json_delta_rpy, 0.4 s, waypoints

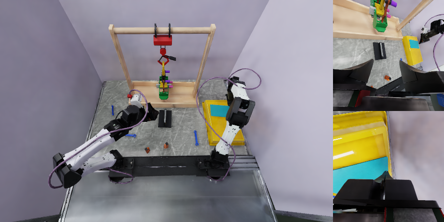R 373 -504 97, 2 -40 -92, -11 -91 40, 0. L 245 90 258, 80 -45 -40, -23 -84 49, 87. Camera -184 0 968, 53 -1 -85, -1 -100 0

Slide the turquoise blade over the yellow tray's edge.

{"right": {"position": {"x": -2.8, "y": -15.9, "z": 6.5}, "rotation": {"roll": -1.9, "pitch": 3.3, "yaw": -0.3}, "grip": 0.01}}
